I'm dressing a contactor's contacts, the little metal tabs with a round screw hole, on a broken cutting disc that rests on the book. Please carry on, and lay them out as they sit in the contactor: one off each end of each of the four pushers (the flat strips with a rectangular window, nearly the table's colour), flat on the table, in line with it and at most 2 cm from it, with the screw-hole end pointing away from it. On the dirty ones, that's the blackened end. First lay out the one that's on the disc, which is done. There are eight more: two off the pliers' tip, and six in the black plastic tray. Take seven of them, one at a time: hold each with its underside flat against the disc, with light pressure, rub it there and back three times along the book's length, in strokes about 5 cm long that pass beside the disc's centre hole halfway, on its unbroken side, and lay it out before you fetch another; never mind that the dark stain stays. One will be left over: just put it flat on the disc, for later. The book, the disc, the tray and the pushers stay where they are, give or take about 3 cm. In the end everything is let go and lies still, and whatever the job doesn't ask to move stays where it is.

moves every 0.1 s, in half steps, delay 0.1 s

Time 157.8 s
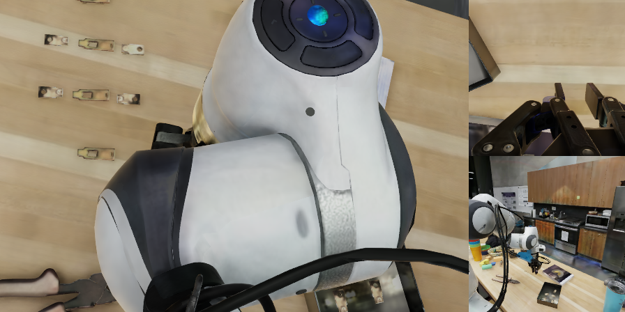C568 R534661290507600500404507526029e546544184

R579482421499628506500
R579482421499628506500
R578482423500626504500
R575482424500626504500
R575484424501624505500
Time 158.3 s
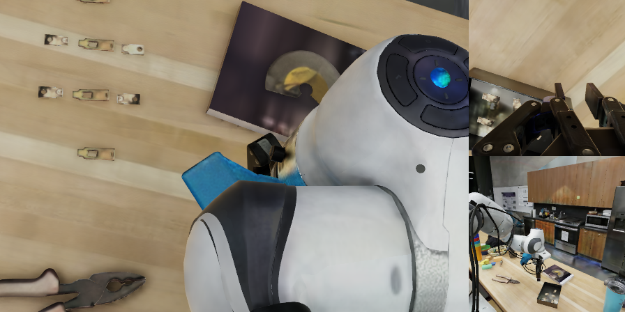C568 R550661279505600496454506589029e545544174

R573484425501622505500
R573486425501618505500
R572488426501614505500
R564494431501610505500
R557502439501606505500
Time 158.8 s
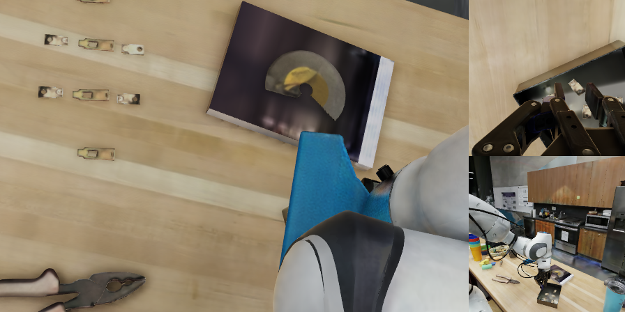C568 R567662268501600495535505593029e542545167

R536512451501600505500
R519522467501594505500e460506493
R504524481502586504500e464506502
R498526492503580502500
R495522497503572502500
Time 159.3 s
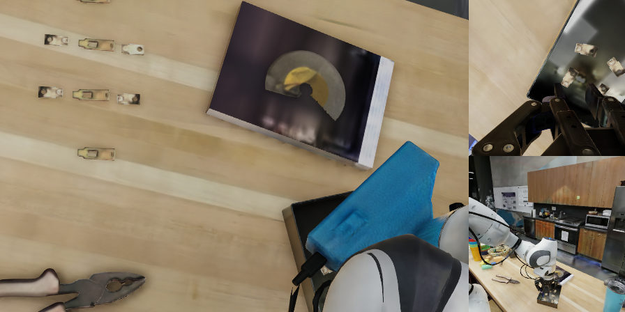C568 R573667262497600495579506561029e539545166

R494520499503564502500
R496516500502554504500
R495514501502546504500
R496512502502534504500
R495510504502524504500
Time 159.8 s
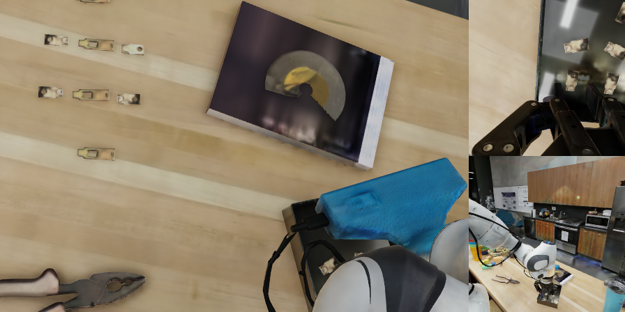C568 R572670261496600497596504529029e537546167

R495510504502516504500
R495508504502510504500
R495506504500506504500
R497506505
R496504507
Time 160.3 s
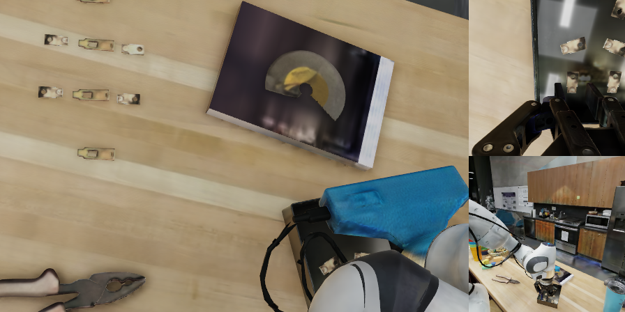C568 R572672260496600498598504522029e536546167

R496502507
R495500509
R495498509
R495496509
R498496508
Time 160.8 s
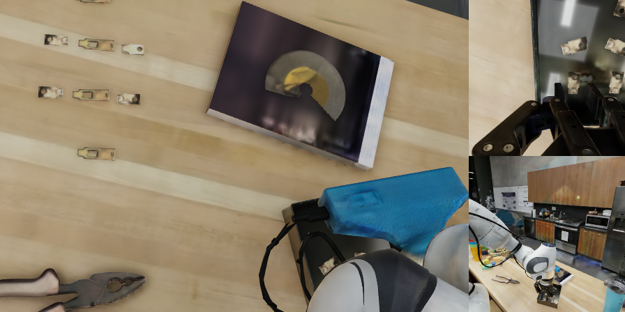C568 R572673260496600497598505521029e536545168

R500496507
R500496507
R500496504
hold
hold
